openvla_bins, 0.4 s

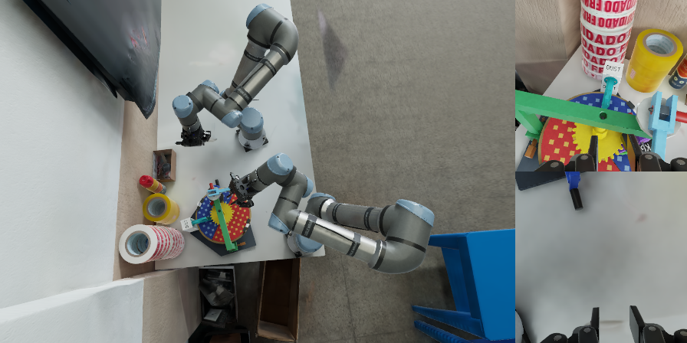R -276 -137 1317, 2 36 93, -100 5 0, 31. L -104 112 1107, -60 45 66, -49 -86 14, 30. Camera 1429, 0 -26 -96

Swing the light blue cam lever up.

123 114 121 132 129 133 90 133 118 131 120 122 139 87
